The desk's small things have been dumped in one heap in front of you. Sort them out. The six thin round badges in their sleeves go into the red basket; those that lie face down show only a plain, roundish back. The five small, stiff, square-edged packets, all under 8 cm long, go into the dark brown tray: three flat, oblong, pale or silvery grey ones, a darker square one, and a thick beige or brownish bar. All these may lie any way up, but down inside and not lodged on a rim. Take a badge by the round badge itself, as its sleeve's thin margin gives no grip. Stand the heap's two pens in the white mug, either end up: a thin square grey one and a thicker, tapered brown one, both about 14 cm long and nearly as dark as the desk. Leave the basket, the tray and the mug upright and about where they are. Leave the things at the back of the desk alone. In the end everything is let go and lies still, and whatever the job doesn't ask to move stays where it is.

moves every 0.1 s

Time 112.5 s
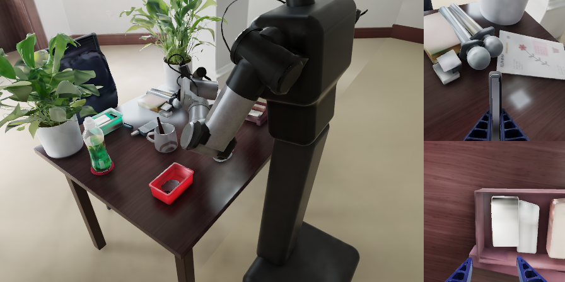C538 R549688564479598492544517588042e614582577 L471666541476548585592483535011e498635418

L446487455510485513491e530510458
L453488453507487513491e528506463
L462489455505489512491e525502467
L471490460503491511491e521500473
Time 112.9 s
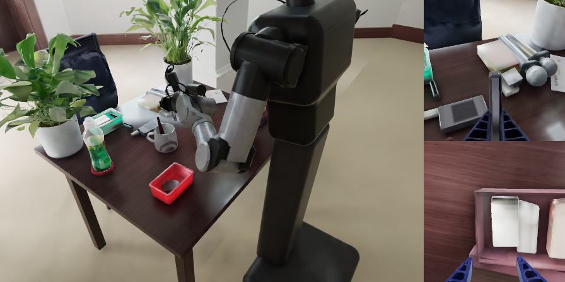C538 R549688564479598492544517588042e614582577 L454661523454533583587496550011e508637405

L481493470502494508491e516499481
L489496482501497505491e510499489
L495498492e504500495
L499499498
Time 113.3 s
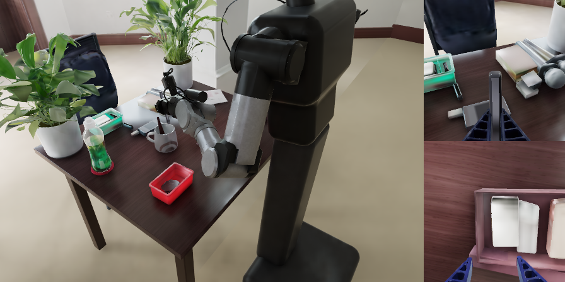C538 R549688564479598492544517588042e614582577 L450659517449529581585500553011e512637400

hold
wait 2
L498505499e502501501
L495519500e506503505
L494539499500499500491e510505509
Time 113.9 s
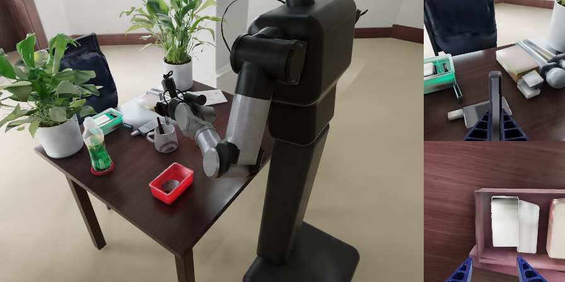C538 R549688564479598492544517588042e614582577 L449663518449527581585501553011e514638401

L496552497e513506511
L502556496e514506512
L506550495e513505511
L506534495498500498491e508503507
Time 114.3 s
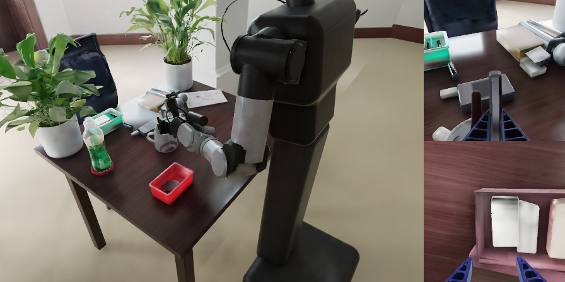C538 R549688564479598492544517588042e614582577 L450682517449528581585501553011e518640406

L503516497e503501503
L500503499
hold
hold
hold
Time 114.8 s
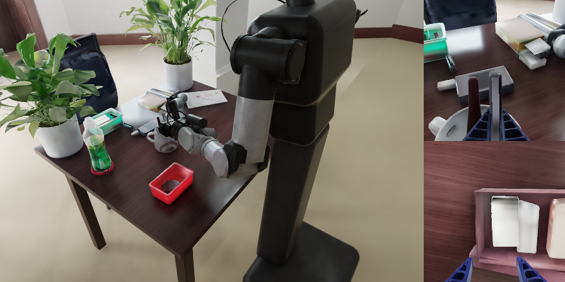C538 R549688564479598492544517588042e614582577 L450684516449529581585500553011e519640406

L499500500500500500540
L500500500500500500540
L500498500500500500540
L500497500500500500531
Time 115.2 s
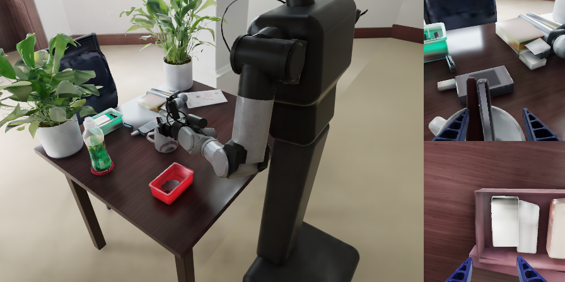C538 R549688564479598492544517588042e614582577 L450684516449529581585500553058e520640405

L508482486500500500517
L517469473500500500507
L522463469
L523462470
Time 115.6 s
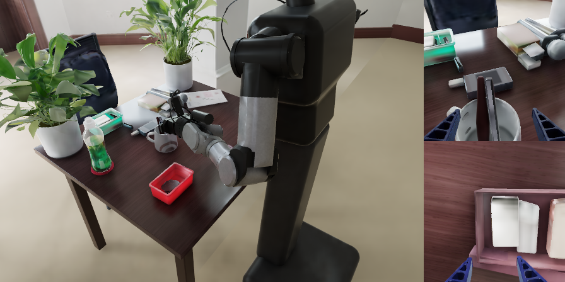C538 R549688564479598492544517588042e614582577 L456673506449530581585501553070e524636393

L522462468
L521462467
L513477481
L505492495
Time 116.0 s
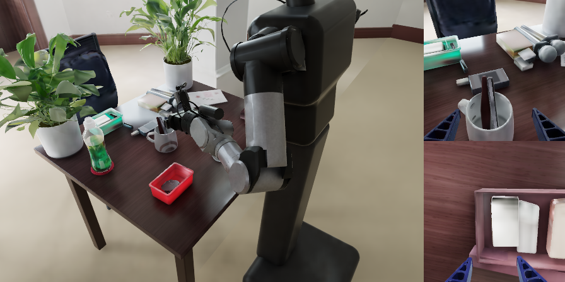C538 R549688564479598492544517588042e614582577 L463662496449529581585501553070e529630382

hold
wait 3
L501501503500500499500e499501502
L503504509500501496500e495504506
L508508520500502493500e488508512
